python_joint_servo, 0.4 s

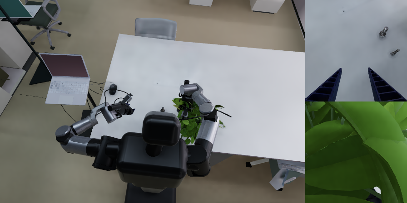R joints -86 -38 90 -47 -113 92 126, 366 -201 128, -51 1 -86, 17 98 -9, 7. L joints -16 73 -23 -129 51 47 69, 403 192 197, 58 -40 -71, -57 -82 0, 54. Camera -190 -2 1410, 48 3 -88, 10 -99 2
right.servo_j([-1.504, -0.670, 1.575, -0.827, -1.979, 1.601, 2.205])
right.gripper.move(0.007)
left.servo_j([-0.283, 1.272, -0.407, -2.258, 0.888, 0.826, 1.198])
left.gripper.move(0.054)

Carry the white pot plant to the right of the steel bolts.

right.servo_j([-1.506, -0.668, 1.579, -0.822, -1.982, 1.601, 2.202])
right.gripper.move(0.046)
left.gripper.move(0.055)
